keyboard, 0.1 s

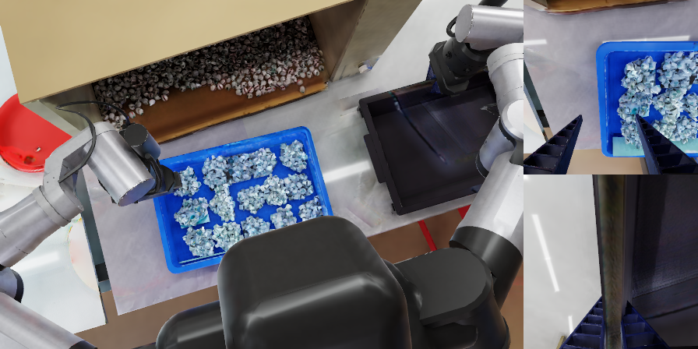R 403 1066 394, -1 100 0, 28 0 -96, 16. L -224 970 123, -1 100 0, 97 1 25, 69. Camera 1095, 0 99 17, 100 0 0

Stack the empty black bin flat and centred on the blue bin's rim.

R> d1 s1 x16 L> a22 r5 s17 q1 x1
